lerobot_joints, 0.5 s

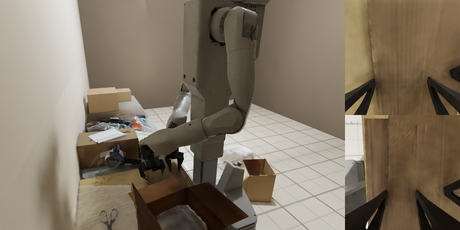R joints 4 -19 55 86 29 -34 32, 255 86 42, 11 41 -91, 99 -9 8, 51. L joints 12 24 -48 -73 -37 24 69, 380 89 39, -23 -18 -96, -97 8 21, 90. Torso joints -30. Base. Camera 638 1027 745, -34 -87 -34, -93 37 0
{"right_j1.pos": 3.7, "right_j2.pos": -19.5, "right_j3.pos": 55.4, "right_j4.pos": 85.7, "right_j5.pos": 28.7, "right_j6.pos": -33.5, "right_j7.pos": 32.2, "right_grip.pos": 57, "left_j1.pos": 11.7, "left_j2.pos": 23.7, "left_j3.pos": -48.1, "left_j4.pos": -72.6, "left_j5.pos": -37.2, "left_j6.pos": 24.2, "left_j7.pos": 68.6, "left_grip.pos": 100, "t1.pos": -30.0, "forward.pos": 0.0, "left.pos": 0.0, "turn_left.pos": 0.0}

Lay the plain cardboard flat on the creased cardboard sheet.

{"right_j1.pos": 5.2, "right_j2.pos": -19.7, "right_j3.pos": 55.3, "right_j4.pos": 85.9, "right_j5.pos": 29.0, "right_j6.pos": -33.6, "right_j7.pos": 30.3, "right_grip.pos": 56, "left_j1.pos": 9.3, "left_j2.pos": 24.8, "left_j3.pos": -48.7, "left_j4.pos": -75.0, "left_j5.pos": -37.2, "left_j6.pos": 25.3, "left_j7.pos": 68.9, "left_grip.pos": 100, "t1.pos": -30.0, "forward.pos": -0.1, "left.pos": 0.0, "turn_left.pos": 0.0}
